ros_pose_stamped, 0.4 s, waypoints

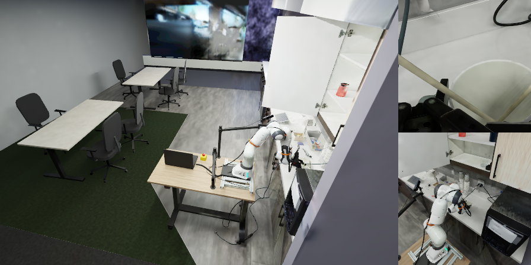R 612 125 157, 94 -8 -33, -15 -96 -22, 88. Camera -116 -1711 1646, -20 82 -54, 97 24 0
pose: {position: {x: 0.6119, y: 0.1254, z: 0.1568}, orientation: {x: -0.805, y: 0.127, z: -0.578, w: 0.043}}
gripper: {position: 0.0882}

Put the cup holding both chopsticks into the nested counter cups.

pose: {position: {x: 0.5934, y: 0.1286, z: 0.1580}, orientation: {x: -0.806, y: 0.126, z: -0.577, w: 0.043}}
